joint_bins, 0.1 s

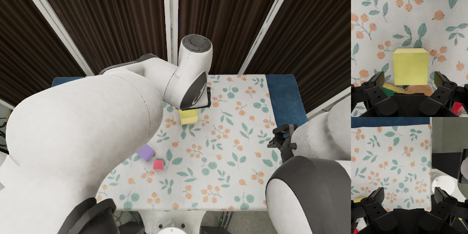R joints 0 -41 1 -155 0 113 45, 326 -245 306, -1 -1 -100, -100 -2 1, 85. L joints -29 31 2 -105 -1 136 98, 575 -44 105, 0 0 -100, -19 98 0, 85. Camera 242 -17 773, 39 3 -92, 5 -100 -2

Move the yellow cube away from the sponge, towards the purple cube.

128 128 128 128 128 128 128 255 128 131 128 129 128 130 128 255
